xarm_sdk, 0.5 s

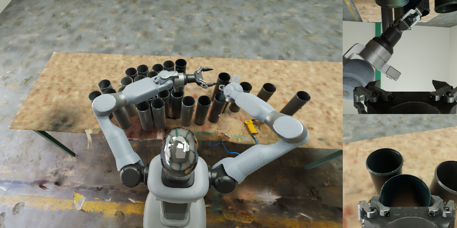R 626 -337 252, 67 -18 -72, -26 -97 -1, 88. L 543 -200 459, 19 -98 -2, 98 19 5, 103. Camera -198 14 1224, 53 3 -85, 4 -100 -1
right.set_servo_cartesian([626.4, -337.1, 252.3, -179.4, -43.9, -15.5])
right.set_gripper_position(721)
left.set_servo_cartesian([542.6, -200.5, 458.6, 113.1, 86.7, 34.0])
left.set_gripper_position(845)

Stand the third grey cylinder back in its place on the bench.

right.set_servo_cartesian([626.0, -335.7, 243.5, -179.9, -43.9, -14.8])
right.set_gripper_position(386)
left.set_gripper_position(848)
